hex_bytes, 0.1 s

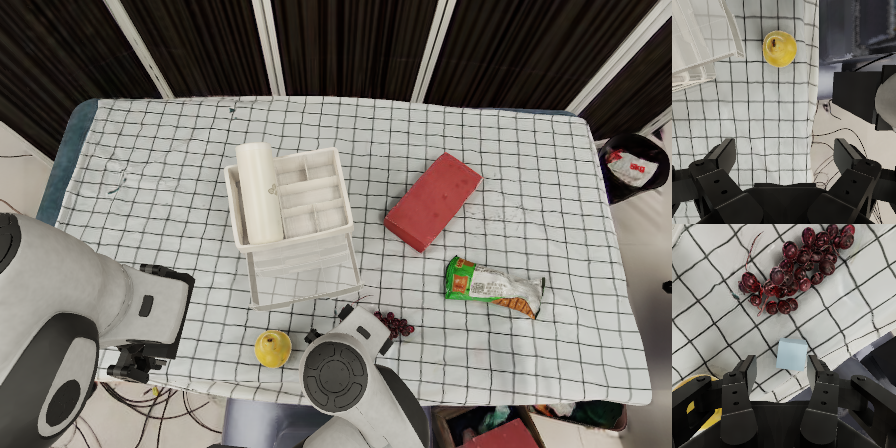R 0 758 27, 1 100 9, 76 5 -65, 46. L -250 571 60, 0 100 -5, -10 -4 -99, 85. Camera 861, -1 93 36, 100 1 0

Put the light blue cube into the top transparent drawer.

7FA8188127E67D185C767800800800800800800001
